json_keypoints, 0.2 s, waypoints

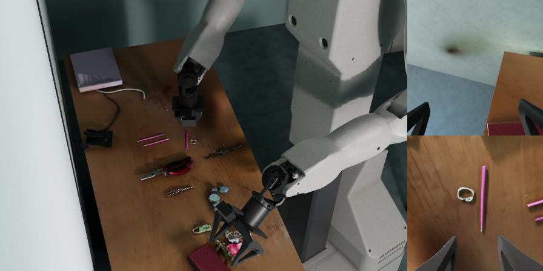R 293 -340 63, -1 0 -100, 84 -54 -1, 42. L 591 269 282, 77 5 -63, -3 -99 -12, 89. Base. Camera 1137 971 1544, -40 -58 -70, -82 57 0
{"right": {"points": [293.6, -340.1, 183.1, 266.4, -323.1, 63.3, 318.8, -356.9, 62.8]}, "left": {"points": [498.4, 262.7, 357.7, 589.2, 214.5, 275.2, 592.7, 322.6, 287.9]}, "base": [0.0, 0.0, 0.000]}

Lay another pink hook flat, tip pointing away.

{"right": {"points": [297.8, -349.6, 170.8, 271.5, -333.3, 50.8, 323.2, -367.1, 50.8]}, "left": {"points": [498.4, 262.9, 357.4, 589.3, 214.7, 275.0, 592.8, 322.9, 287.7]}}
